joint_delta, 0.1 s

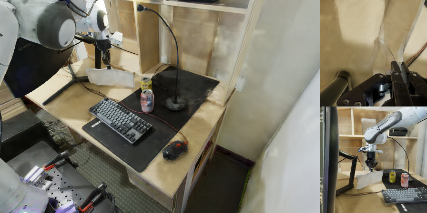R joints 1 46 34 -78 -26 116 -95, 658 312 160, 0 0 -100, -74 -67 0, 9. Camera 99 -469 627, 61 45 -65, 59 -81 -1

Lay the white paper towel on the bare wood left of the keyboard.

R498495500488500504502491
